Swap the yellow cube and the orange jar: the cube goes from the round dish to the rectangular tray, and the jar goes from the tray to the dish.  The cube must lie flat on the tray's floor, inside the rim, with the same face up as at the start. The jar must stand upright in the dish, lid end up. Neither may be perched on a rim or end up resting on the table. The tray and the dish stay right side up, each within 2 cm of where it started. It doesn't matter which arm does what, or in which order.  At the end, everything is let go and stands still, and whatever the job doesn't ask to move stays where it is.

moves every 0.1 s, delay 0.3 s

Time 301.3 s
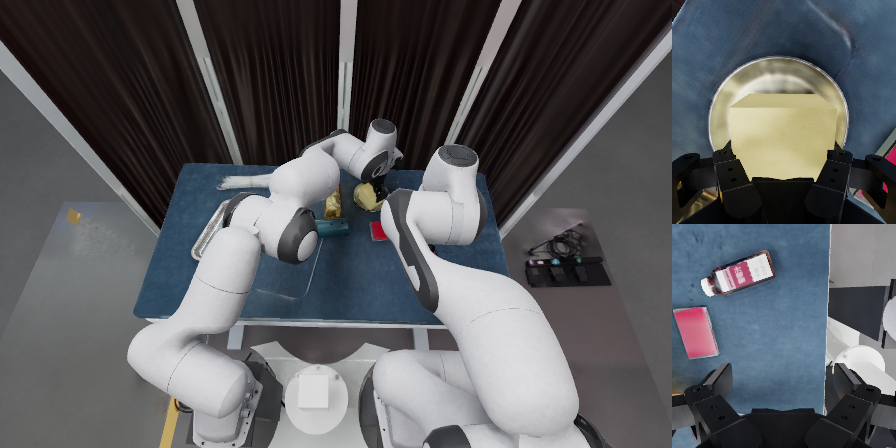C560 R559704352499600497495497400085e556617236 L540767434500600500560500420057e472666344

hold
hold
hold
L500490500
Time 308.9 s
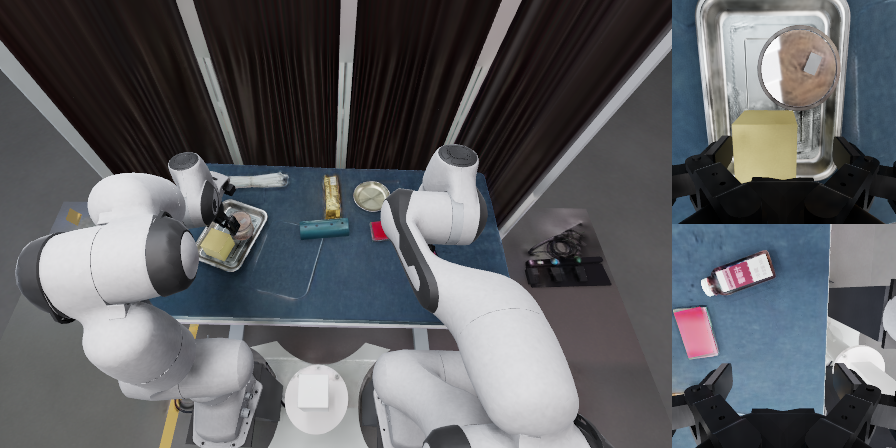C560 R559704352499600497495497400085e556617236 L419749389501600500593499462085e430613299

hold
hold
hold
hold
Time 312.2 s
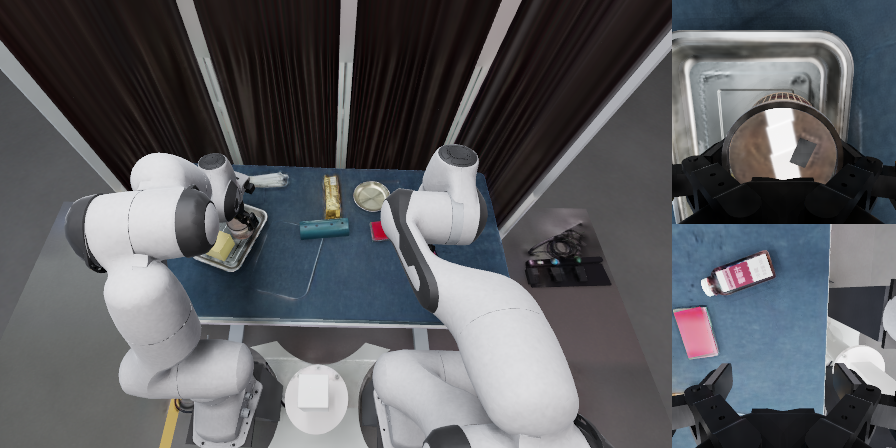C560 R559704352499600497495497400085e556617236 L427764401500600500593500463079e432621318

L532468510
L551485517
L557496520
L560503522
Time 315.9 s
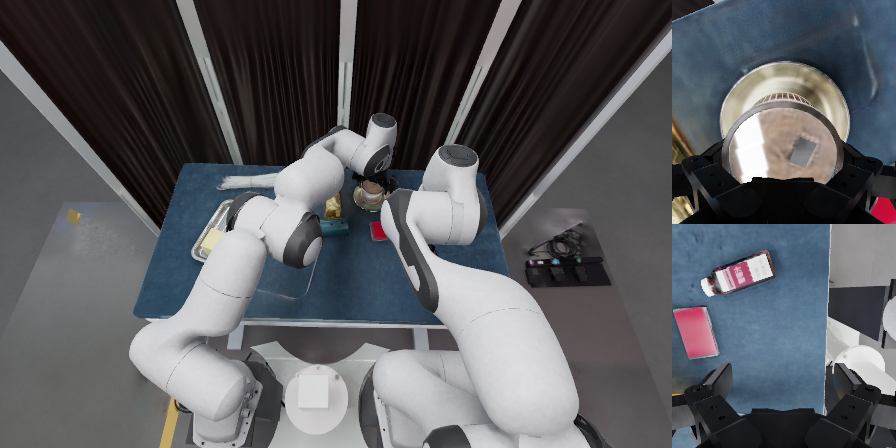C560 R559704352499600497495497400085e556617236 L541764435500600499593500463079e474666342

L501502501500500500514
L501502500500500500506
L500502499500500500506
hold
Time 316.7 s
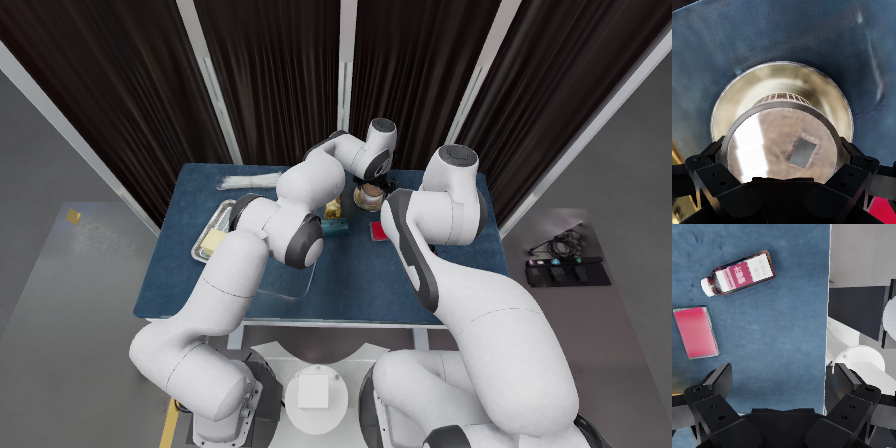C560 R559704352499600497495497400085e556617236 L541767435500600500593499463085e475667343

L497487492
L496479489
L495477489
L496470490
L497463491
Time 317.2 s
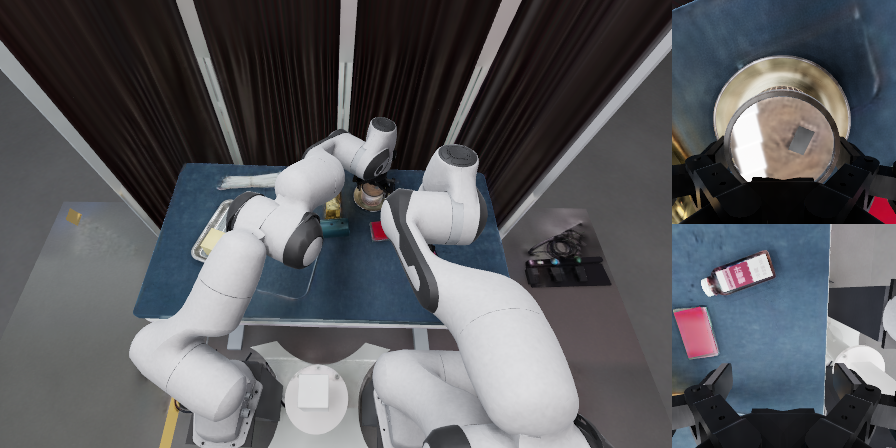C560 R559704352499600497495497400085e556617236 L541764434500600500593500463085e474663341

L496452490
L496449489
L497457490
L497466491
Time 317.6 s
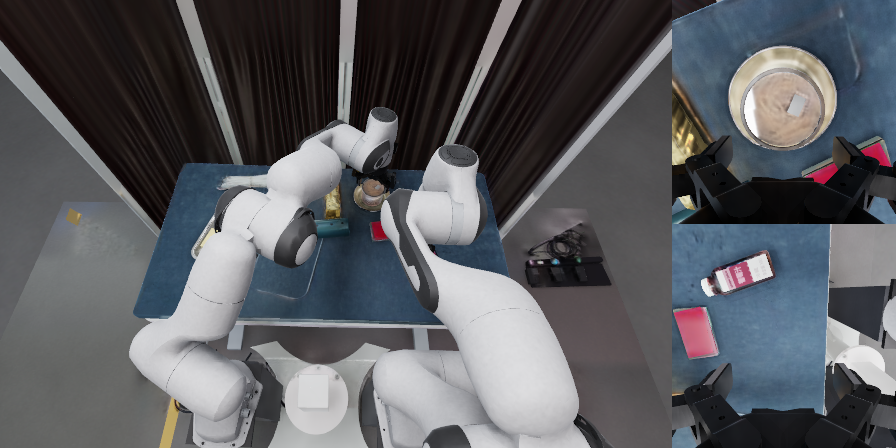C560 R559704352499600497495497400085e556617236 L539750430500600500593500463085e471653337

L498479494
L499484496
L500493498
L500499499
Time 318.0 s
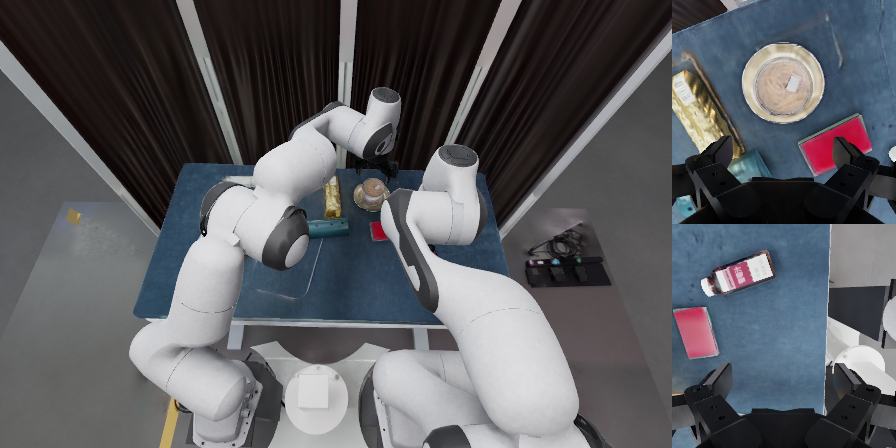C560 R559704352499600497495497400085e556617236 L538733427500600500593500463085e469643332

L501501499
hold
hold
hold
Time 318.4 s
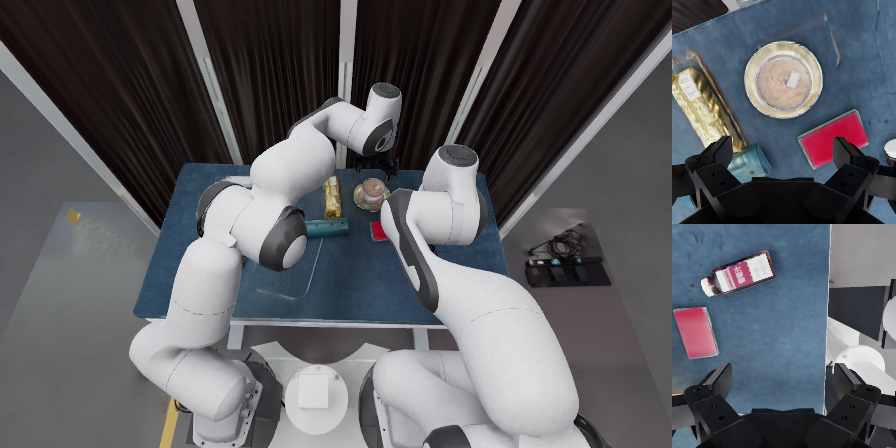C560 R559704352499600497495497400085e556617236 L537730426500600500593500463085e468642331

hold
hold
hold
hold
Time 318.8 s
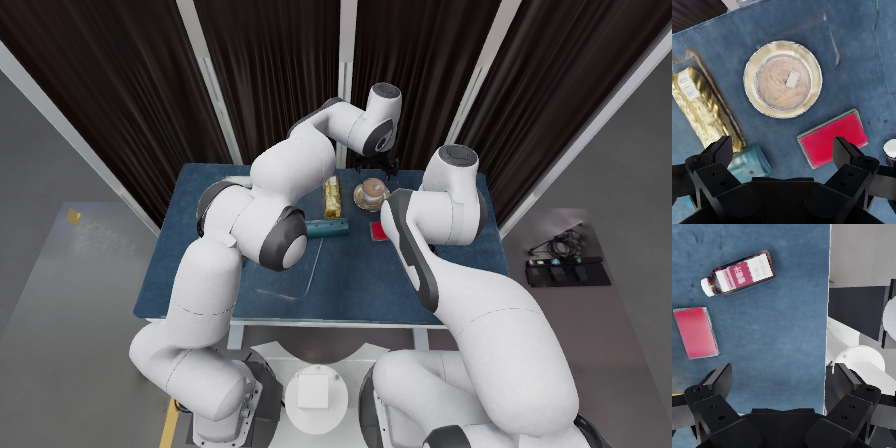C560 R559704352499600497495497400085e556617236 L538730426500600500593500463085e468642331

hold
hold
hold
hold
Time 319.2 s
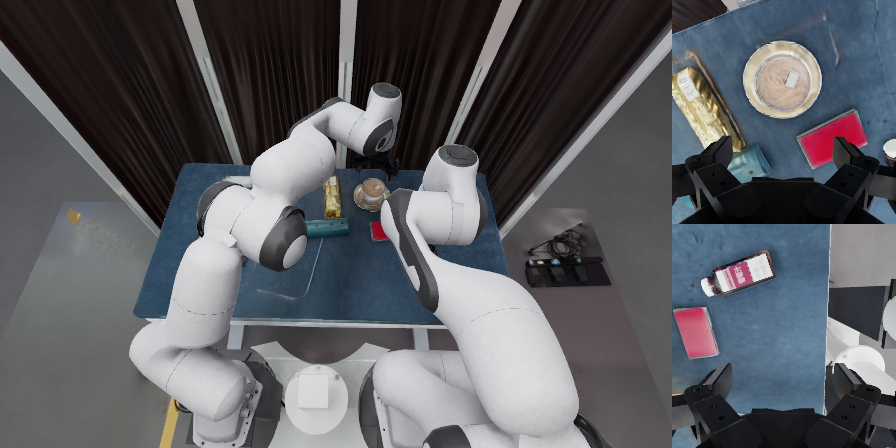C560 R559704352499600497495497400085e556617236 L538730426500600500593500463085e468642331

hold
hold
hold
hold
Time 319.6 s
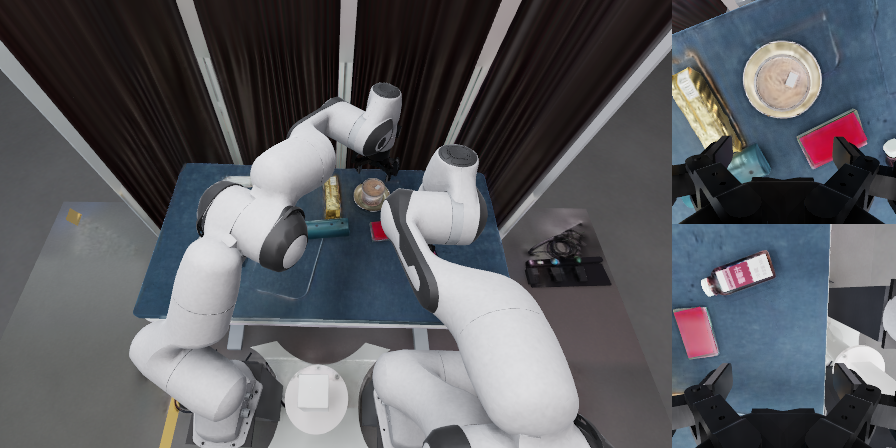C560 R559704352499600497495497400085e556617236 L538730426500600500593500463085e468642331

done
